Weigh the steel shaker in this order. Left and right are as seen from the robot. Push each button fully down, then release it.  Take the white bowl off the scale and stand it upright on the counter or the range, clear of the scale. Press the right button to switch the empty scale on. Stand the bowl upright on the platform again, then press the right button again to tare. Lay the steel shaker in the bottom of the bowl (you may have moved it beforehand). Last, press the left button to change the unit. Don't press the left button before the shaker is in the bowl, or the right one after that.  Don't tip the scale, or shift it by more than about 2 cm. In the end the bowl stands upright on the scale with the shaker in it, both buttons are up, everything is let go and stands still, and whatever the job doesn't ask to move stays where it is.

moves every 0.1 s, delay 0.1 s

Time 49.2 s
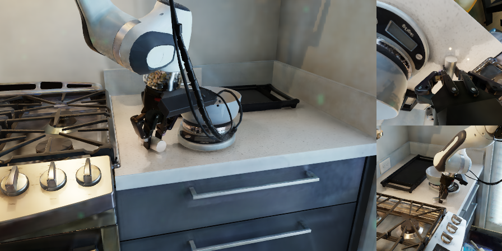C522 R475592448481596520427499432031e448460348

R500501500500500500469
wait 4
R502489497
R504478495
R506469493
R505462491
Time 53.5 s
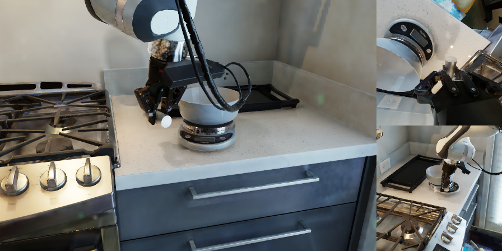C522 R480570449483596524421501439031e445449341

R531442508497537501490
R541462525497545501490
R548485541497551501490
R552501551496553501490
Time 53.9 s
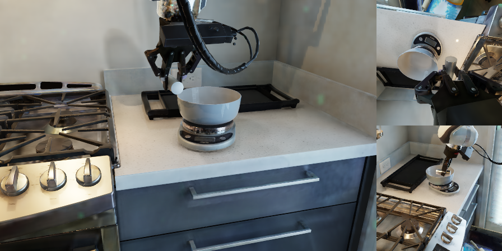C522 R492553454493595530403500476031e442447340

R556513557496552501490
R558519560496551500490
R550532551496541500490
R541541541497532499490
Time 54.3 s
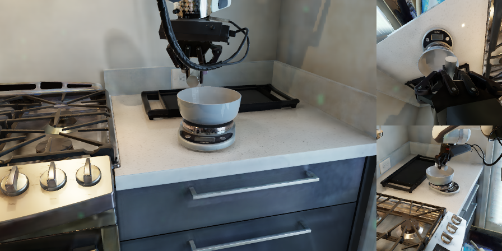C522 R506556470505596528404497526031e443461351

R527548527497520498490
R517550515497511497490
R510544507497506497490
R508535505498504497490
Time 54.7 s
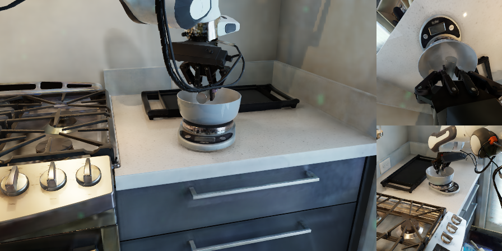C522 R511572475508596526408496540031e446476359

R507522504498503496490
R507513504499502496490
R506508503499502496490
R506506503499502496490
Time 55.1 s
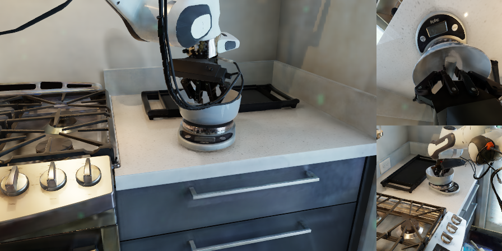C522 R511579476508596525409497541031e446482361

R506504502499502496490
R505502502499502496490
R505500501499502496514
R505499501499502496513
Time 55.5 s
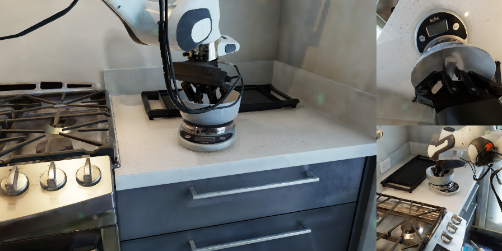C522 R511581476508596526409497541031e447484361

R505499501499502496513
R505499500499502497506
R503500500499502497500
hold
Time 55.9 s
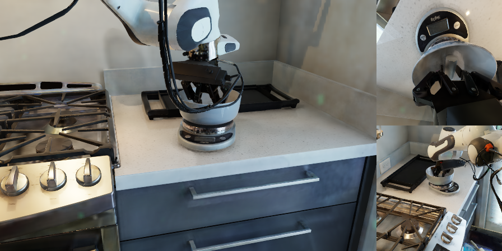C522 R512580476510596525409499542044e446484361

hold
hold
hold
hold
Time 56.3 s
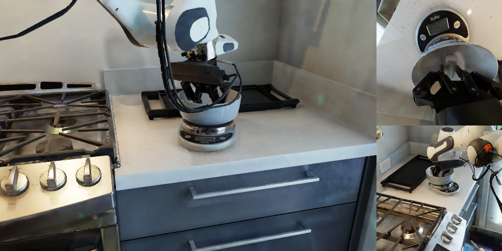C522 R512580476512596525409500543044e446484362

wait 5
R500487500
R500475500
R500455499
R498439496
R491432485499500501495
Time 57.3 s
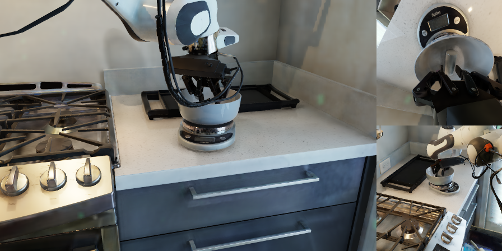C522 R514572479514595527409501543044e445480361

R484431474499501501495
R472455456500503500484
R468478450500503501488
R458496436502504499491
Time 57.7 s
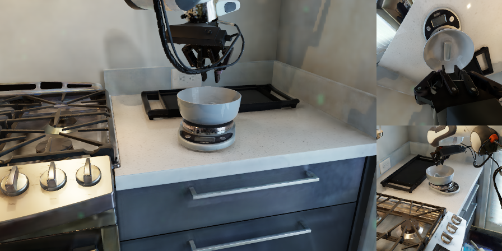C522 R512555476516594531410501544027e442467356

R462504442502503499500
R454507429504504498488
R448506419506504497488
R446514414508505496478
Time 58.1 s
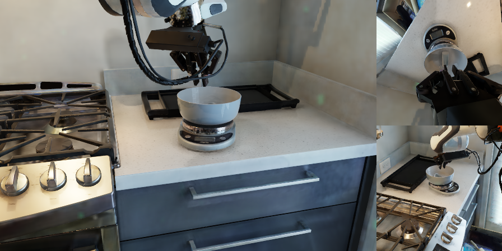C522 R504557464521591536412501547014e436453349

R444523412508506497487
R462537439506505498487
R481547469503503500500
R500549498
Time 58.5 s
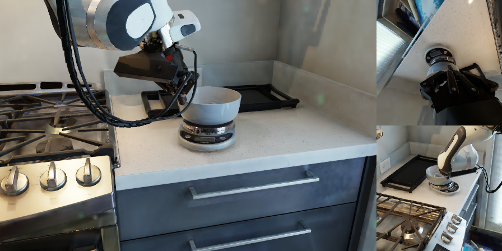C522 R494567447526587542414501551000e432446344

R513550519
R517544524
R517537526
R512523520
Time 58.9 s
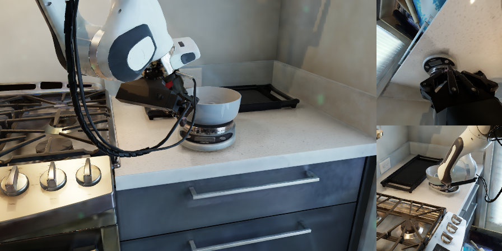C522 R497580450526587541414501552000e435453350

R506511514
R503503509
R500499505
R499499502
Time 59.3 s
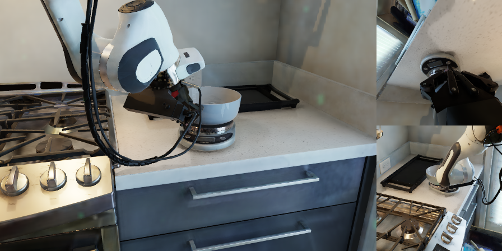C522 R498583454527587542414502552000e437458353

hold
hold
hold
hold
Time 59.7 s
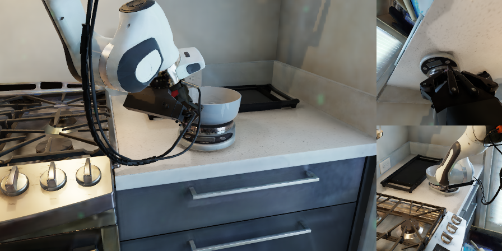C522 R498583454526587542415500552000e437458353

hold
hold
R500503499500500500500
R501505498500501500500
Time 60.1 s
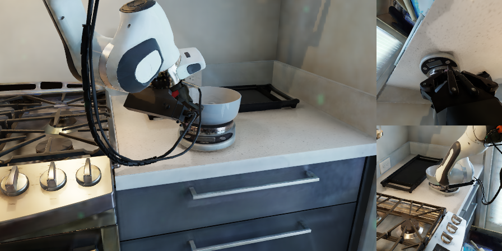C522 R498583454525587542415500552000e438458353

R501507498
R501510498
R502511499
R502510500
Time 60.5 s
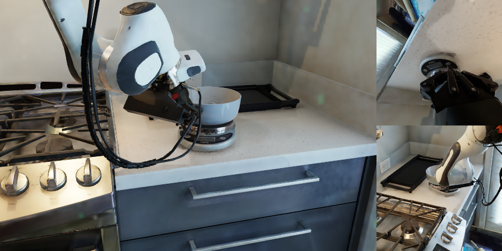C522 R498585453525587542415500552000e438459353

R502510501
R502510502
R501510501
R500513500
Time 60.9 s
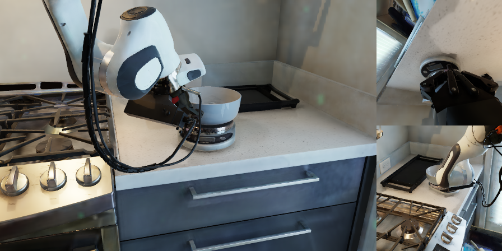C522 R498586453526587542415500553000e438460354

R500517500
R500518499
R499521499
R500500500500500500500
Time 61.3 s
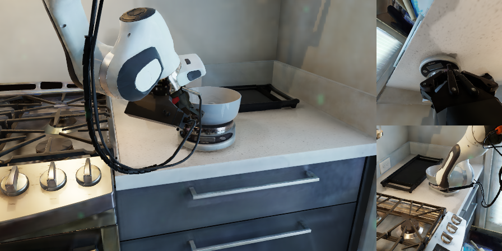C522 R499586454526586543415500553000e439461354

R500500500
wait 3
R498492497
R497483495
R493468488500500500535
R488455481499500500535
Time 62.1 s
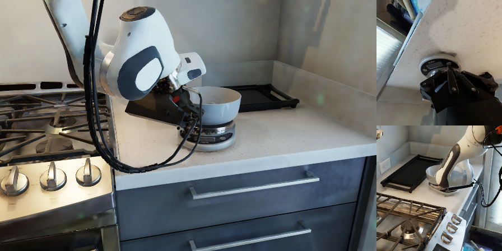C522 R499584455527586544415499553004e438458353

R482444470498500501540
R477438462497500501540
R474438457497500501540
R473441455497500502540
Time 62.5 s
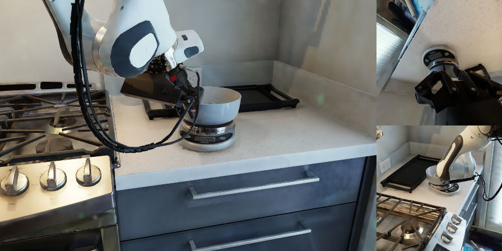C522 R497568452528584546415500552042e434449346

R475454459497500502540
R479465463496501502537
R485480471496501502528
R488491478497501502518
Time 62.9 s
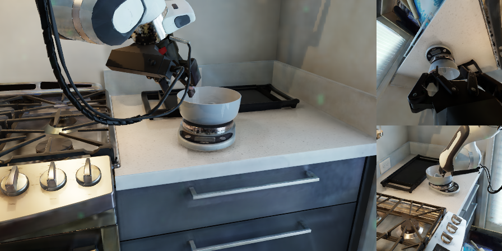C522 R493556445527585545415500552081e429439338

R491497484497501501509
R494500486
R494499489
R495498490
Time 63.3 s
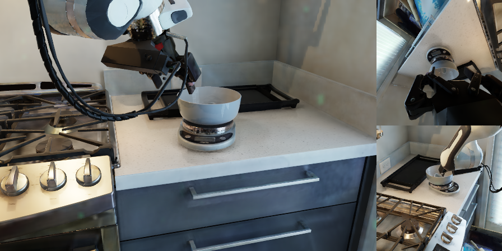C522 R492556443527585544414500552089e427438335

R495497491
R496497493
R498497496
R499499498
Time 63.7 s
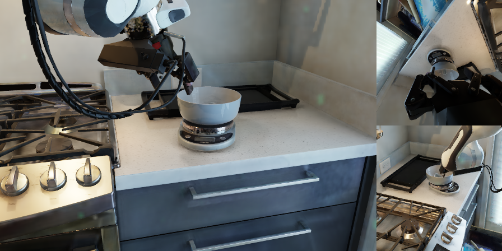C522 R491555441527586543415500553089e426437334

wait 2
R501501502
R501501502
R501501502
R501501502
R501501502
R501501502
R501501502
R501501502
R501501502
R501501502
R501501502
R501501502
R501501502
R501500502
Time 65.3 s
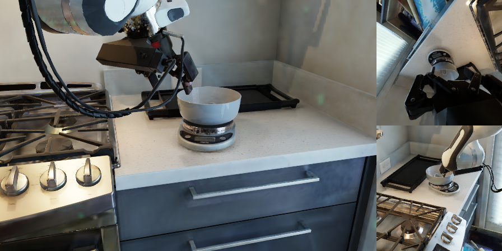C522 R490555440527586543415500553089e426436334

R501500503
R501499502
R501500502
hold
hold
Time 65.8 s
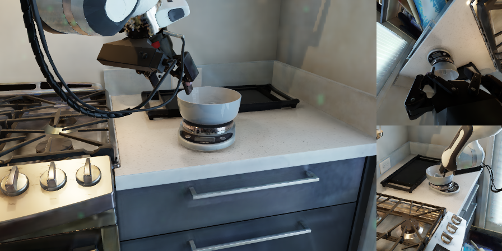C522 R491555441527586543415500553089e426436334

hold
hold
hold
hold
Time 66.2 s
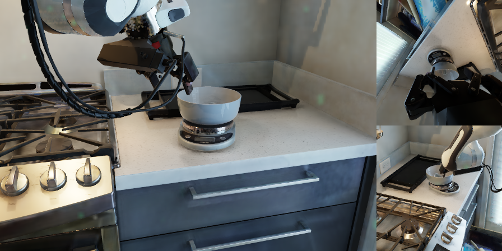C522 R491555441527586543415500553089e426437334

hold
hold
hold
hold
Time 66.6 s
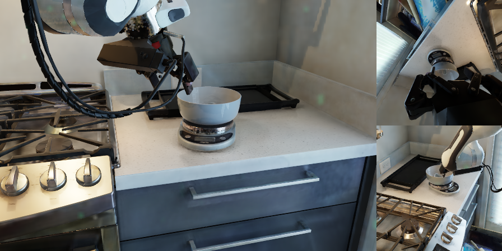C522 R491555441527586543415500553089e426437334

hold
hold
hold
hold
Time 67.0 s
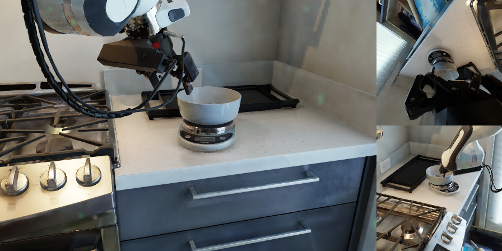C522 R491555441527586543415500553089e426437334

done
